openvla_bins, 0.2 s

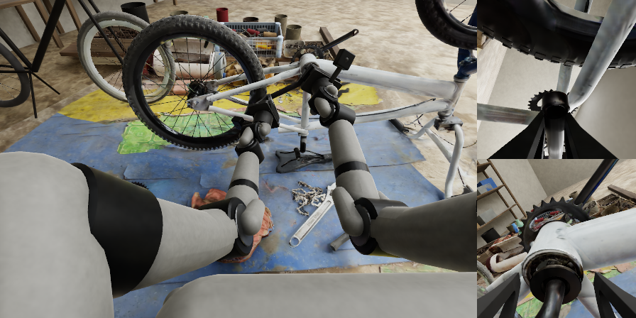R 237 -271 740, -1 -71 70, 89 31 33, 65. L 99 -197 772, 24 -78 57, -47 -61 -63, 16. Base. Camera 786, -1 -70 -72

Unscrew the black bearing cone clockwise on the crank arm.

128 128 128 128 128 128 106 128 128 128 128 128 128 26 128 128 128
